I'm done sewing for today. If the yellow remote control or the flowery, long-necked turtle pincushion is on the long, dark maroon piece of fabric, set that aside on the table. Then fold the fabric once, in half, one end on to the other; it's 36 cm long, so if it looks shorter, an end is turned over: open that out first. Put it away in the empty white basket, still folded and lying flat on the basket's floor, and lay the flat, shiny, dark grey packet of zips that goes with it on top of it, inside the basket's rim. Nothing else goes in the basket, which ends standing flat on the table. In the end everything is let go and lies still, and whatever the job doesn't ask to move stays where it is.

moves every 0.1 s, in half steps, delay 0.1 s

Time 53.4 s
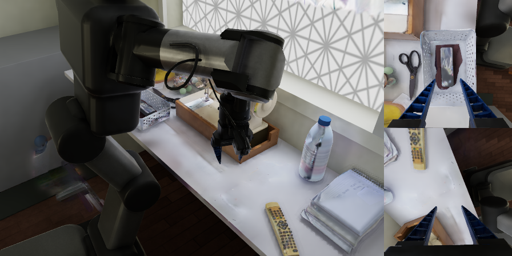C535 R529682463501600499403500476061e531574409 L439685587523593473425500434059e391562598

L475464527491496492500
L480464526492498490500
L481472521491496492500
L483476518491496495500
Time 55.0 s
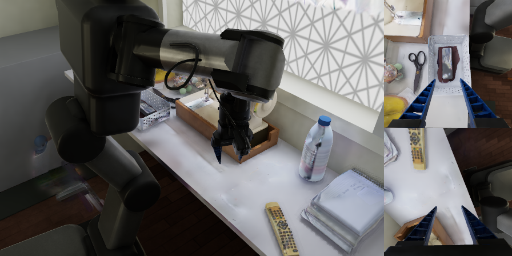C535 R529682463501600499403500476061e531574409 L434676593532588465426500433059e393554596

hold
hold
hold
hold
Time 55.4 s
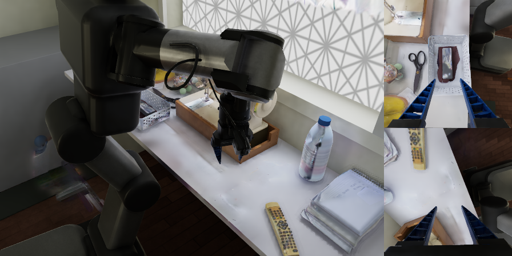C535 R529682463501600499403500476061e531574409 L434676593532588465426500433059e393554596

done
